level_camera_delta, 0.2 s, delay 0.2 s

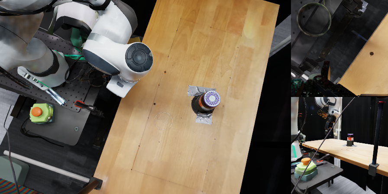R -91 800 256, -22 96 16, 95 18 25, 87. Camera 949, 0 98 22, 100 0 0

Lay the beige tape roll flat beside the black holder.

R452557496483550508500
